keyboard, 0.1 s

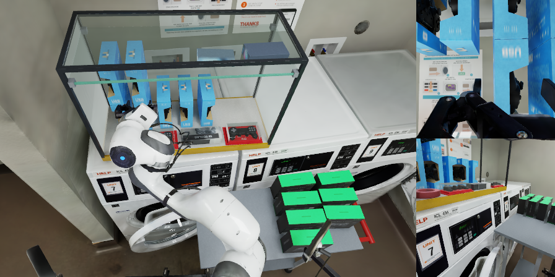R -207 728 672, -7 38 92, -100 -1 -7, 74. Camera 1028, 5 81 58, 100 -7 0

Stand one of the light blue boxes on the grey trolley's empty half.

> a1 w2 x1
